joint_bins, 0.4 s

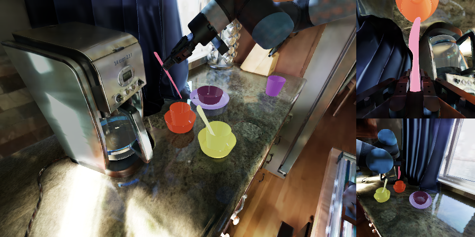R joints -193 -86 110 -145 -52 134, 623 147 251, 54 51 -68, -69 72 -1, 17. Camera 251 516 429, 54 -59 -60, -74 -67 -1

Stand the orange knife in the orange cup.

127 133 136 116 128 127 0
